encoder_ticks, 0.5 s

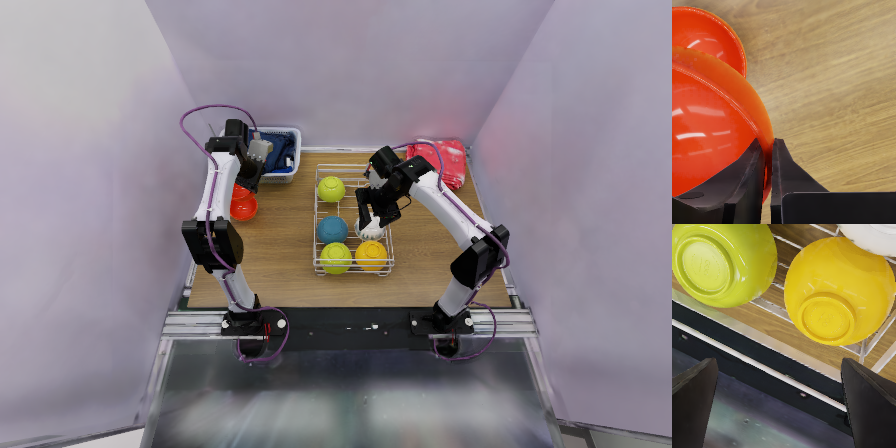R joints 33 100 102 -76 -15 19, 257 -70 212, 7 36 -93, 29 -90 -33, 70. L joints 1 106 110 -72 6 21, 396 305 208, 36 -10 -93, -36 -93 -4, 6. Camera -165 49 952, 49 -1 -87, -1 -100 1
2424,3185,3203,1187,1876,2264,70,2057,3259,3299,1232,2120,2287,6

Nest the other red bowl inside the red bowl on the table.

2502,3244,3243,1086,2008,2236,70,2079,3292,3177,1338,2054,2379,0
